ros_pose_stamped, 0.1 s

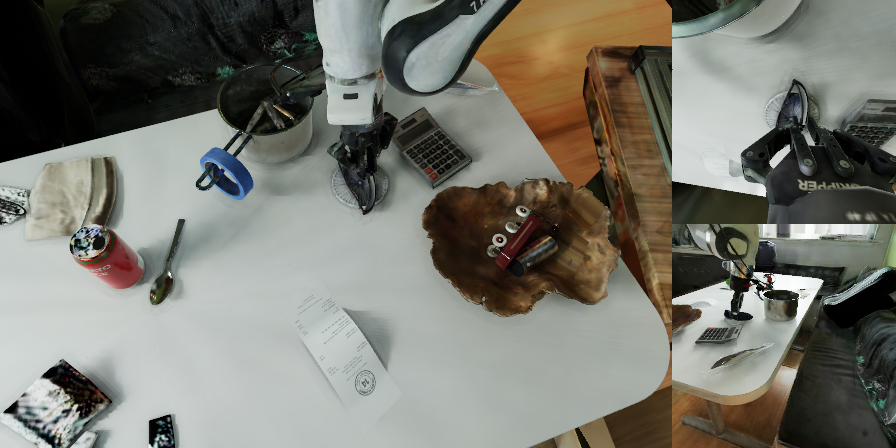R 627 75 30, -14 16 -98, -74 -67 -1, 23. Camera 640 525 680, 4 -46 -89, -100 -8 -1
pose: {position: {x: 0.6274, y: 0.0752, z: 0.0303}, orientation: {x: -0.909, y: 0.402, z: 0.098, w: 0.047}}
gripper: {position: 0.0232}

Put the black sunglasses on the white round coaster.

pose: {position: {x: 0.6312, y: 0.0703, z: 0.0702}, orientation: {x: -0.909, y: 0.402, z: 0.097, w: 0.047}}
gripper: {position: 0.0229}
